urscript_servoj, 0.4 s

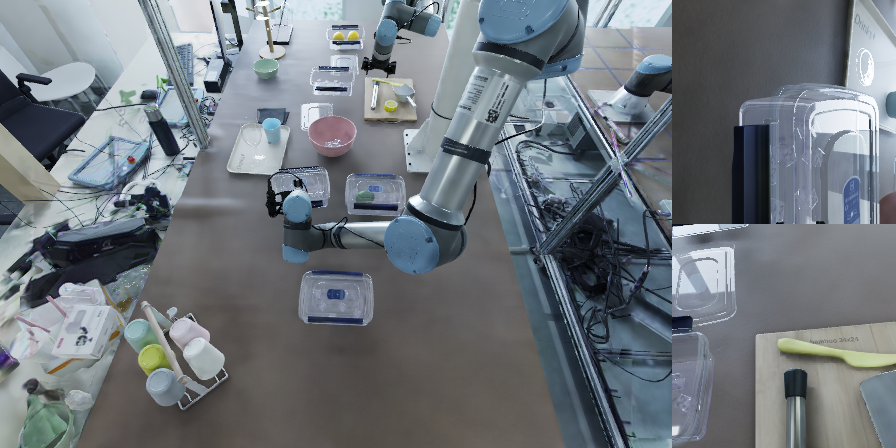R joints 16 -75 130 -132 92 172, 247 -353 140, 2 -51 -86, -99 10 -8, 88. L joints -51 -112 -60 -191 -134 -97, 531 334 82, 11 -71 -69, 11 -68 72, 23. Camera 368 1123 1015, 3 -59 -81, -100 -4 0
servoj([0.2771, -1.3026, 2.2705, -2.3027, 1.6108, 3.0052]) # right
rq_move(0) # right
servoj([-0.8970, -1.9586, -1.0395, -3.3280, -2.3352, -1.6993]) # left
rq_move(188) # left

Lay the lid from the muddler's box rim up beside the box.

servoj([-0.9146, -1.9408, -1.1039, -3.2825, -2.3527, -1.7004]) # left
rq_move(255) # left
